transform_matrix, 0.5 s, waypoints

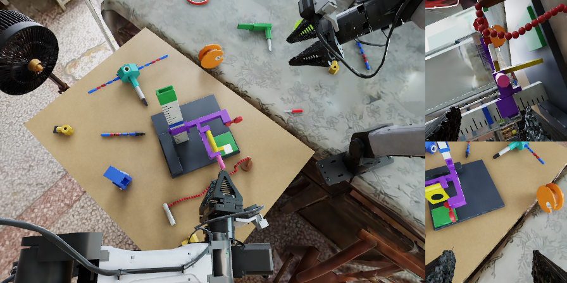R 243 -270 240, 26 75 -61, 94 -33 0, 60. L 51 -33 104, 94 -30 -17, -4 41 -91, 51. Camera -83 15 709, 36 -10 -93, -32 -95 -2
right matrix: 0.203 0.944 0.259 0.243 0.578 -0.329 0.747 -0.270 0.790 -0.002 -0.613 0.240; gripper: 0.060
left matrix: -0.344 -0.035 0.938 0.051 -0.862 0.407 -0.301 -0.033 -0.371 -0.913 -0.170 0.104; gripper: 0.051

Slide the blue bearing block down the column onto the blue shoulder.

right matrix: 0.203 0.944 0.259 0.243 0.577 -0.329 0.748 -0.270 0.791 -0.002 -0.612 0.240
left matrix: -0.315 -0.214 0.925 0.079 -0.808 0.572 -0.143 0.015 -0.499 -0.792 -0.353 0.141
